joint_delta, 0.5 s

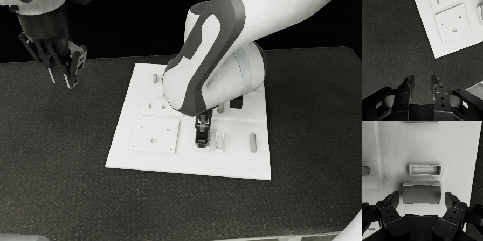R joints 15 15 6 -142 -3 157 80, 439 -75 44, -1 0 -100, -98 19 1, 73. L joints 4 -20 -10 -144 -4 125 -18, 420 200 257, 0 0 -100, -51 -86 0, 27. Camera -124 14 706, 67 -4 -74, -8 -100 -1

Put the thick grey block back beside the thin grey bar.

R500501500502499500500460
